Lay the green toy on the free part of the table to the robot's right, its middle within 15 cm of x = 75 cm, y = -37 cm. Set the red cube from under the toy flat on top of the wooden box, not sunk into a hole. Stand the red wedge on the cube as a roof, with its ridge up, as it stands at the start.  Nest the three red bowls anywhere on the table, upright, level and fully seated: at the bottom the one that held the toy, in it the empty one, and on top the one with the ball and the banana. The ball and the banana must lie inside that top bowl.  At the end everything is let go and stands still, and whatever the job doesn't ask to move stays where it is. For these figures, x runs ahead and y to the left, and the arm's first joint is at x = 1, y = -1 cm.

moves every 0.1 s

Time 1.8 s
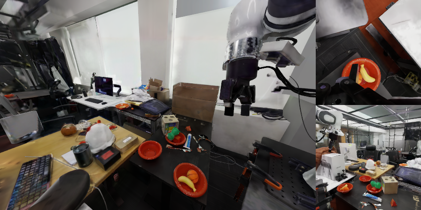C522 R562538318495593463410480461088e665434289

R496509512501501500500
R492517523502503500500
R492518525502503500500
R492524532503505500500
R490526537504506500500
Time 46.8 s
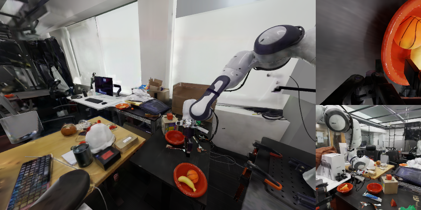C522 R548630365495589455491454411034e624483372

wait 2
R501498499
R501510493
R502521487
R502529483
R499534480
R497532482
R496528485
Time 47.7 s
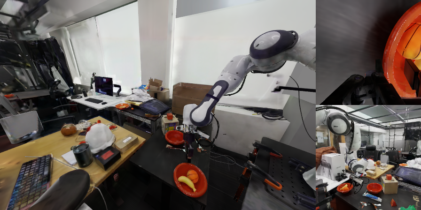C522 R549638361496589455491454411034e621487372

R496522490
R495518494
R495513497
R495511498
R495509498
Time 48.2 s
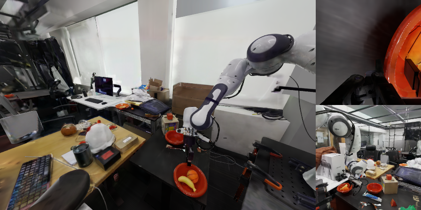C522 R549641359496589454491454412034e620489373

R495508498
R496508498500501501467
R496508498500501501467
R496507498500501501471
R497505499500501500481
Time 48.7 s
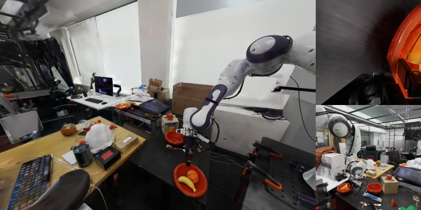C522 R548642359495589454490454412017e620490373

R498504499500500500484
R498504499500500500484
R498493500500500500484
R498482501
R500469515500506500490
R504456529500510500490
R509452540500514499490
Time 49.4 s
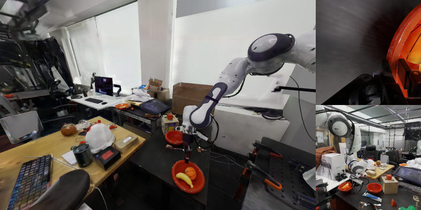C522 R546638364492590456487455411017e622488373

R514453544499516499490
R517458537497515498490
R517463533497515498490
R516466532496516498490
R514469530496516498490
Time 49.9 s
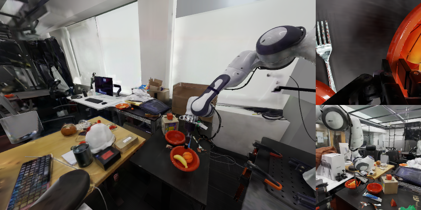C522 R549629382483590460471457415017e630482374

R513470533496517498490
R512471536496518498490
R511473534496517498490
R510475536496518499490
R510477538496518499490
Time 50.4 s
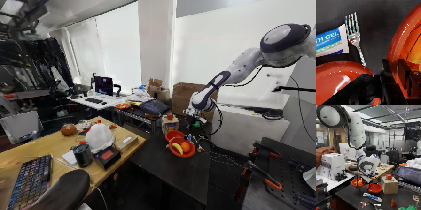C522 R552624398474590464453456423017e636480375

R509479536496518499490
R508482538496518499490
R507485540496519499490
R505488538496518499490
R503494539495518499490
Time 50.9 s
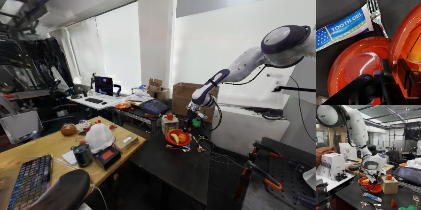C522 R554621414467590471437457435017e638481376

R501500540495518500490
R500505538495517500490
R499515533495516500490
R498522527496515500490
R496524522496513501490
